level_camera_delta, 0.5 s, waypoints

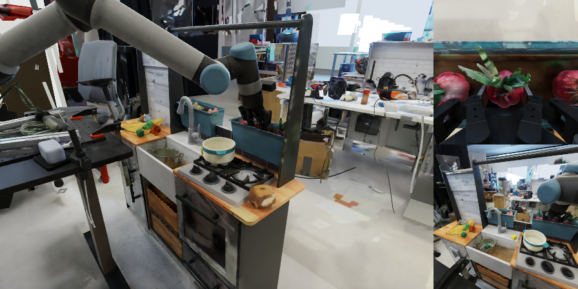R 152 297 848, 25 94 21, 66 -1 -75, 44. Camera 451, 0 39 92, 100 0 0

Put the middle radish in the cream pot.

R500498503500500500460
